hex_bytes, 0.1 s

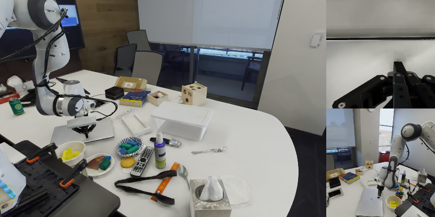R -456 623 872, -5 99 12, -95 -1 -32, 1. Camera 655, -1 47 88, 100 3 0

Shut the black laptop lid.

7FE8017F080080080089D
